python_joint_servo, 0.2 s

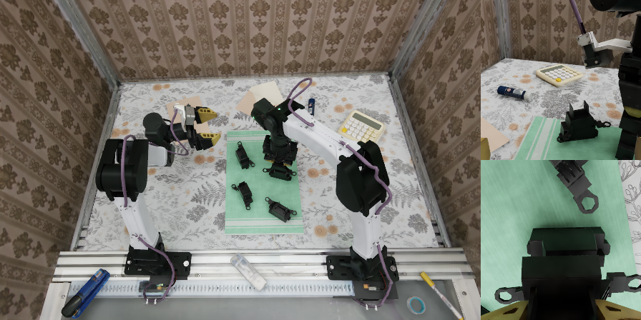R joints 39 115 100 -76 2 54, 304 -69 105, 1 -4 -100, -26 -96 3, 31. L joints -1 113 49 74 78 -13, 390 135 179, 19 -98 4, -98 -19 4, 77. Camera -146 -2 943, 47 6 -88, 3 -100 -5
right.servo_j([0.673, 2.011, 1.754, -1.322, 0.038, 0.938])
right.gripper.move(0.031)
left.servo_j([-0.012, 1.969, 0.855, 1.299, 1.355, -0.224])
left.gripper.move(0.077)

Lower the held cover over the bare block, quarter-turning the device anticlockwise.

right.servo_j([0.675, 2.017, 1.762, -1.354, 0.047, 0.947])
right.gripper.move(0.000)
left.gripper.move(0.078)
